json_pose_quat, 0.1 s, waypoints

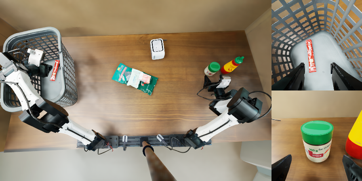R 386 -471 46, 98 3 -19, 3 -100 -2, 98. L 419 544 196, 63 -5 -77, -27 -95 -16, 45. Camera 43 34 905, 29 1 -96, -2 -100 -2
{"right": {"position": [0.386, -0.471, 0.046], "rotation": [0.014, -0.772, -0.005, -0.636], "gripper": 0.098}, "left": {"position": [0.419, 0.544, 0.196], "rotation": [0.028, -0.929, 0.156, -0.335], "gripper": 0.045}}

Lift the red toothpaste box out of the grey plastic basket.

{"right": {"position": [0.386, -0.470, 0.046], "rotation": [0.016, -0.771, -0.003, -0.636]}, "left": {"position": [0.420, 0.568, 0.148], "rotation": [0.017, -0.946, 0.093, -0.309], "gripper": 0.046}}
